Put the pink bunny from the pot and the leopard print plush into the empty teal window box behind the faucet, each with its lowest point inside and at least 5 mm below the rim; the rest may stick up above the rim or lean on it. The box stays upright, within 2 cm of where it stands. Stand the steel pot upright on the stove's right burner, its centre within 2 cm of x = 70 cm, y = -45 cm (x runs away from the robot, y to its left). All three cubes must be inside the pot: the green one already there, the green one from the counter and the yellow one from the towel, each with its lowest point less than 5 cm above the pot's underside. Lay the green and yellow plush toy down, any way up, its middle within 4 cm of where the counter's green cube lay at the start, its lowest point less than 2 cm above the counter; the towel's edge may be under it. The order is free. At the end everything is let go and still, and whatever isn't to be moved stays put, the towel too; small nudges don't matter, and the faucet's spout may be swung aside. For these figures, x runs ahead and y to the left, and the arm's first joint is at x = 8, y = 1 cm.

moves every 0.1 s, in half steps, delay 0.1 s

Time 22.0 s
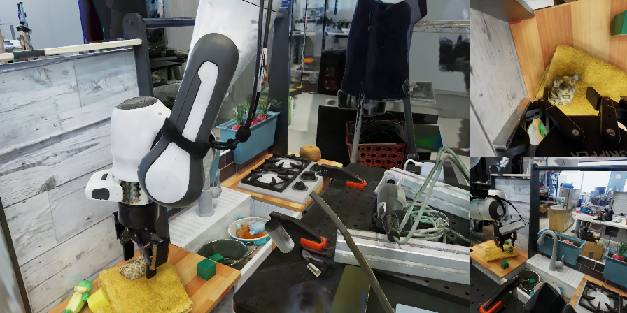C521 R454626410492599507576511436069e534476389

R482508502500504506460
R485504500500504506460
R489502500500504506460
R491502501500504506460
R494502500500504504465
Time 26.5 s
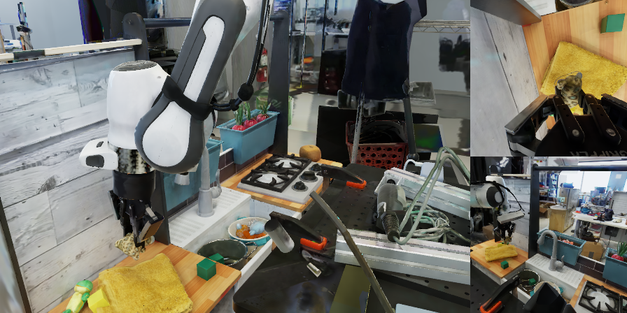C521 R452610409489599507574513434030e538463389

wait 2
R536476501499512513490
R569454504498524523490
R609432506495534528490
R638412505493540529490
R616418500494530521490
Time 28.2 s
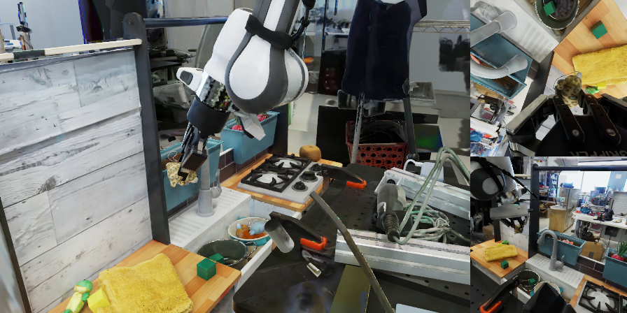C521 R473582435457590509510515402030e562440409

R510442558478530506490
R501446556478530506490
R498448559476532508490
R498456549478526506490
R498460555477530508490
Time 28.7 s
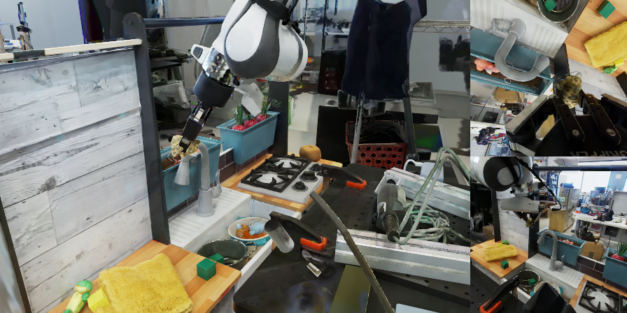C521 R473572450453588507487501401030e573438419

R495462561475534509490
R490470563470540510490
R485476565470542512490
R477492570474528505490
R468508571481516499490
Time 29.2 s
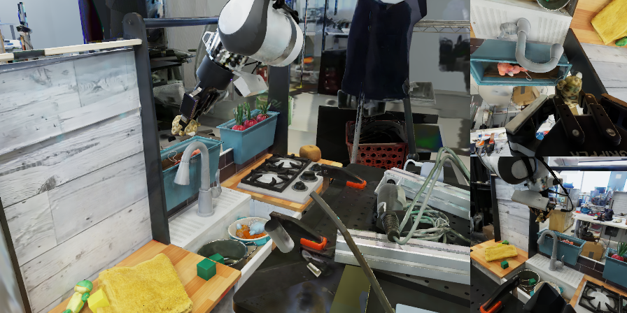C521 R472566464449586508464487408030e579438425

R462518575484506496490
R468516554489502496490
R466538543491500494490
R462558532492498493490
R458574531491496490490
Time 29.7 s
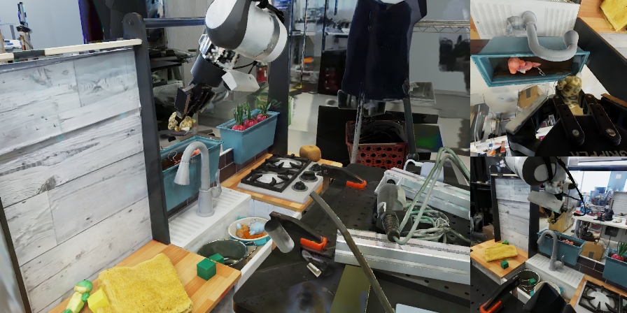C521 R468569477451587504458481411030e577445430

R463562524492496493490
R464568525494496493490
R470570522496496494490
R475568520498496495490
R480564513
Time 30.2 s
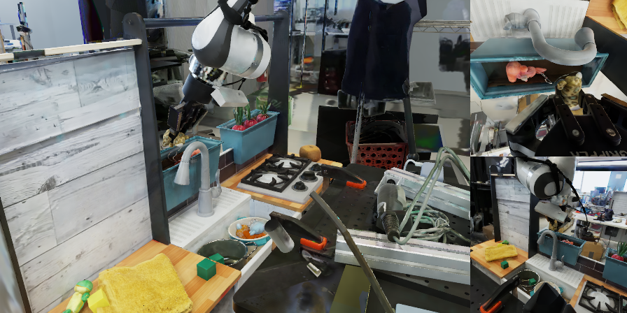C521 R463582481454589501458479412030e570456434

R484556507
R488546504
R490536503
R492528503
R492520503
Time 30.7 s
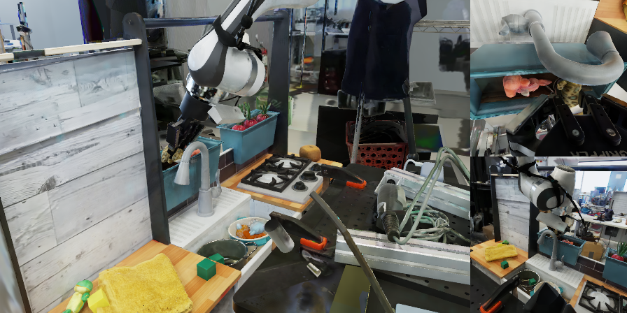C521 R461592482455589500457478412030e567464437

R492516503
R492514503
R493514502
R493516502
R495510502504496501516
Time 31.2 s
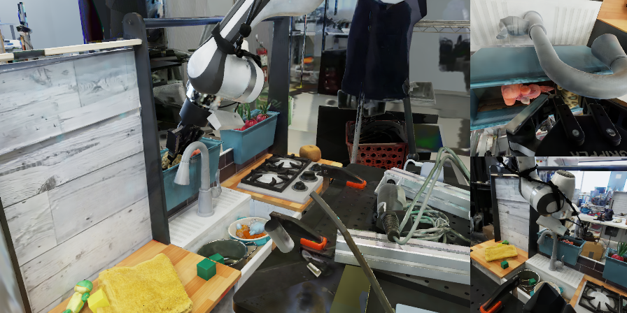C521 R461596482455590499457478413030e566467438

R494506504504496501516
R494500504504496501516
R494496504504496501509
R495496502
R495496502
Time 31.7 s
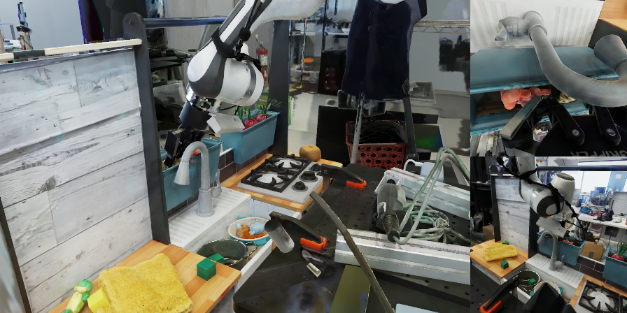C521 R461598482455589499457478413046e565468438

R496496500
hold
hold
hold
hold
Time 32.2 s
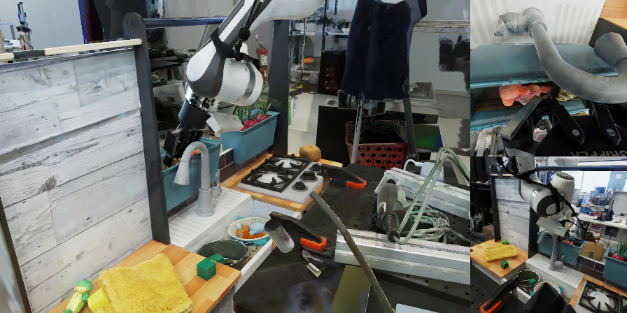C521 R460597482455589500458479412046e565468438

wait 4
R509462495
R515424489
R531390469
R552368445497500497500
R572362415493502495500
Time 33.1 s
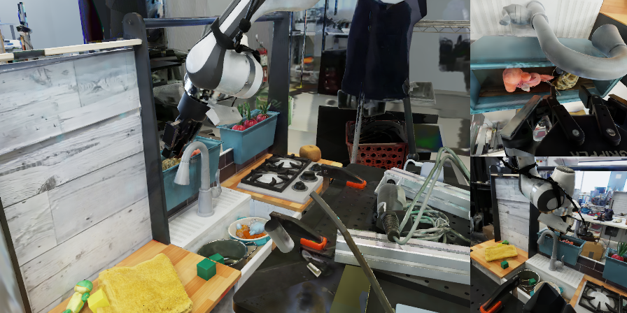C521 R460590483454589502459481411046e567463436

R571400423492502493500
R585406411490504492500
R580434400489508489500
R574450387490510487500
R565462384490512487500
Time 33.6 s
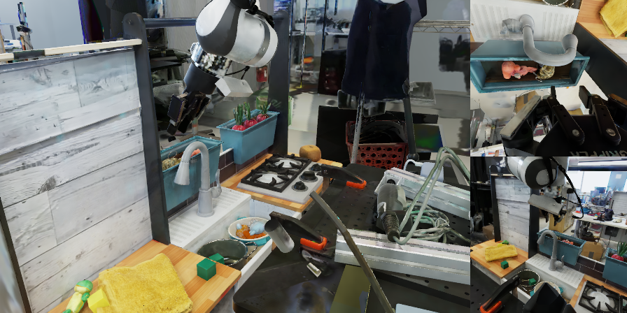C521 R466572473455589501460481411046e573446428

R553480381491520484506
R542494383492528482505
R536504387495532479500
R525514392495534479500
R519520396497534481500
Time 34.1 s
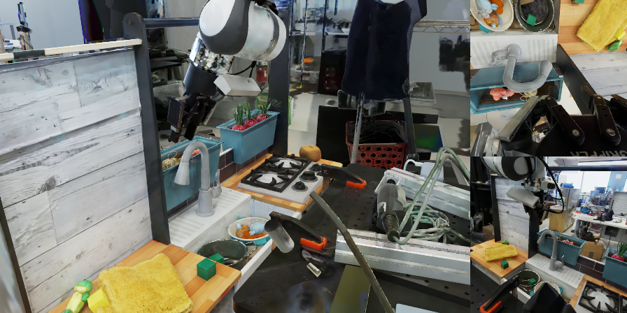C521 R471572453464593501449482416051e570437415

R517526403497532481500
R520520433497524486500
R516524438497524486500
R512530438498524484500
R504540429497526481500
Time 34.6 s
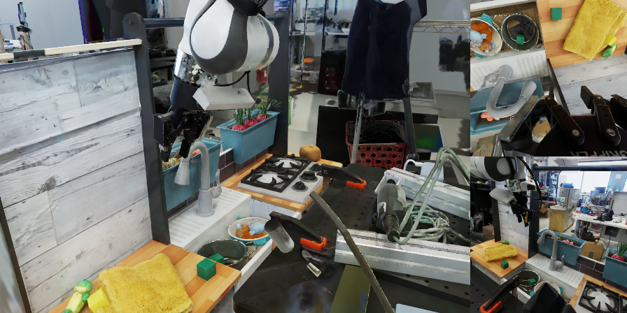C521 R469576437472596505436485424051e562436402

R505536438496522483500
R493542437495520485500
R484546442497520486500
R477552439497520486500
R482546452498516488500
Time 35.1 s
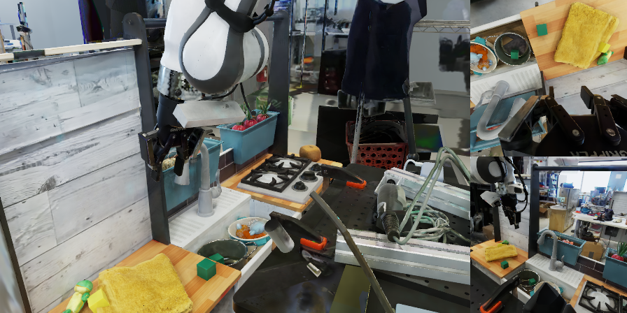C521 R466582425479597507428489431051e556439392

R477548450498516488500
R472552450498516488500
R466554446499518487500
R474546457498514488500
R470548456498514488500
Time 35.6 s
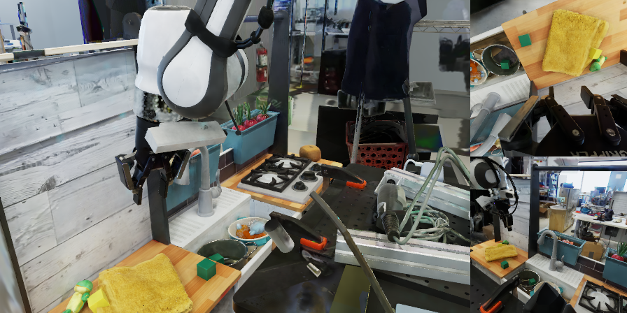C521 R460589414483598508424491436051e549445385

R466552456498516488500
R459556452498518488500
R468548462499516491500
R465550458500516489500
R464554456500516489500
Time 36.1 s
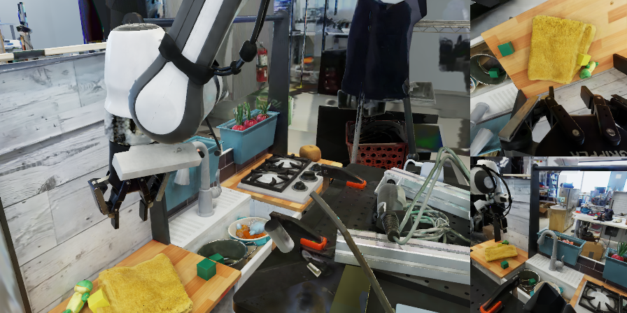C521 R452596404486599508421493439051e542453379

R459554452498518488500
R466548461499516491500
R470546467499516491500
R476542473499516491500
R481538477497514490500
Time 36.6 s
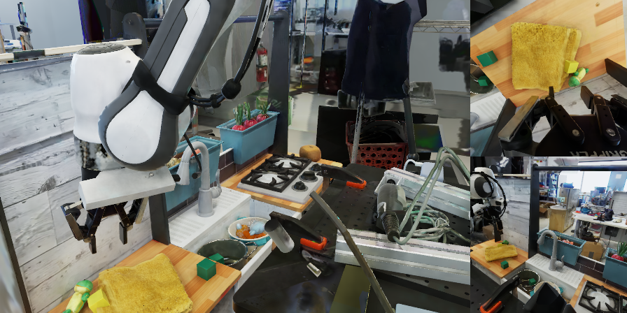C521 R444602395489599509418496443051e538462374

R485534479497514490500
R488530482497514490500
R492526486497514492500
R496524488498514493500
R498522488498512493500
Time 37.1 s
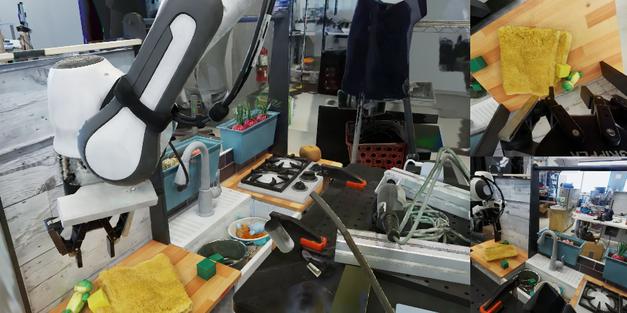C521 R439606391490599509417497445051e535468372

R500522489498512493500
R500522489497512492500
R503520493497512492500
R508516497497512492500
R511514500498512493500
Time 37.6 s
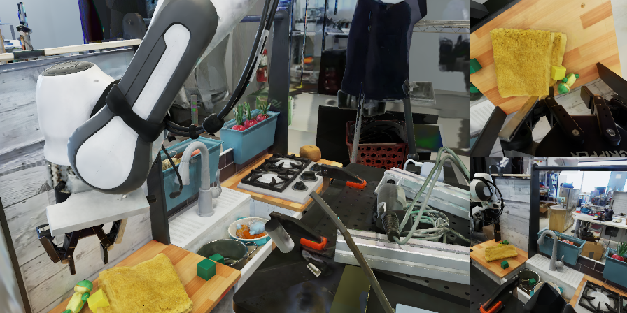C521 R437608389491599510416498445051e534471371

R513512501498512495500
R513512501498512495500
R514512501496510494500
R513510501498508495500
R508506501498506495500
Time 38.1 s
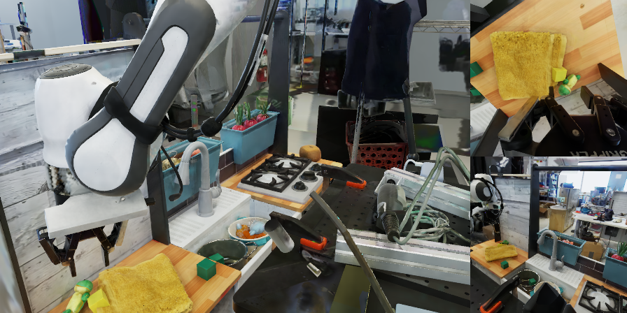C521 R438609389493599509415499448051e534472371

hold
hold
hold
hold
hold
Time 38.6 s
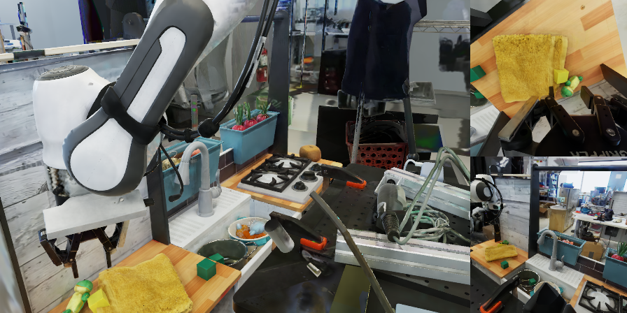C521 R439609389495599509413500450051e534473370

R502504490514502497500
R504510478530506495500
R501536481532504495500
R498562484529500498500
R497584503520498499500
R493594528513498501500
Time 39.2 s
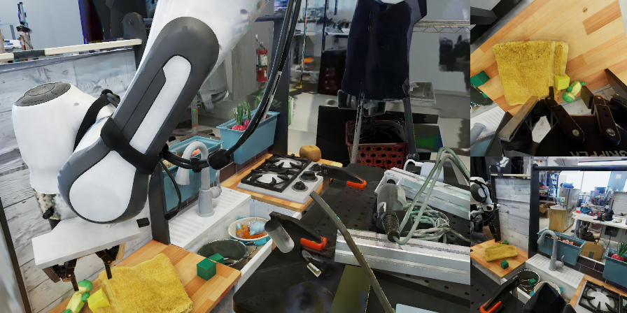C521 R440614385498598520412508454051e534477363

R489580539508498501500
R483564536506498502500
R480542524505498504500
R479526515502496505500
R482512508502496505460
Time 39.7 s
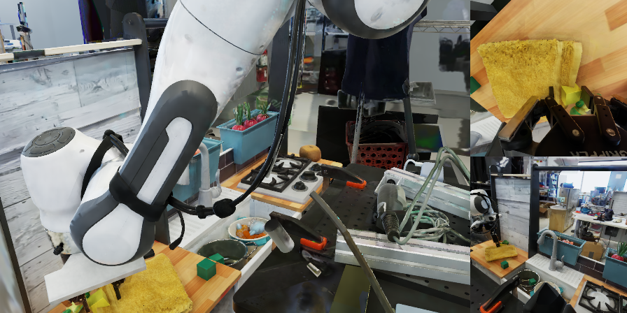C521 R441628389500597523412511454051e532489363

R485504505502496505460
R487500506502496505460
R489500506503498503462
R491500507503498503467
R493500506503498503467
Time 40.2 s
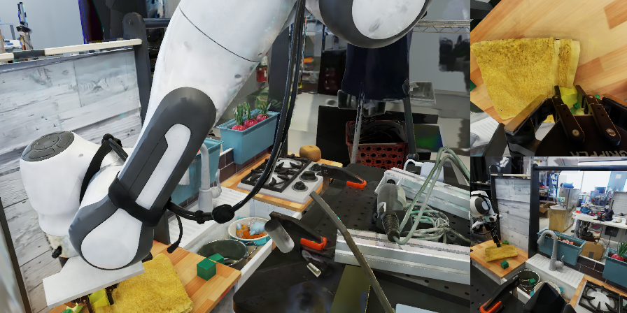C521 R440629389500597524412511454033e532491363

R493500506503498503467
R494500504
R497500503
hold
hold
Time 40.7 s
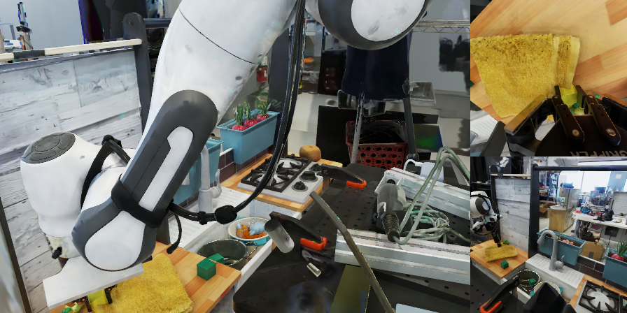C521 R439629390498597525412510454033e532492363

R500476494
R503454488
R504408484
R508368480
R520384482
